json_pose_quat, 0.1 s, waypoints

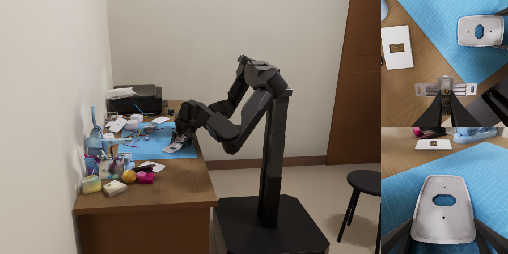R 446 -74 17, 56 71 -43, 79 -62 2, 80. L 443 114 152, 26 -19 -95, -62 -79 -1, 10. Camera 561 1784 803, -10 -93 -34, -99 10 0
{"right": {"position": [0.446, -0.074, 0.017], "rotation": [0.228, -0.758, -0.374, -0.483], "gripper": 0.080}, "left": {"position": [0.443, 0.114, 0.152], "rotation": [0.049, 0.932, -0.323, 0.155], "gripper": 0.010}}

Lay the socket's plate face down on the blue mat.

{"right": {"position": [0.443, -0.075, 0.007], "rotation": [0.227, -0.765, -0.379, -0.468], "gripper": 0.066}, "left": {"position": [0.443, 0.113, 0.152], "rotation": [0.045, 0.932, -0.326, 0.152], "gripper": 0.000}}
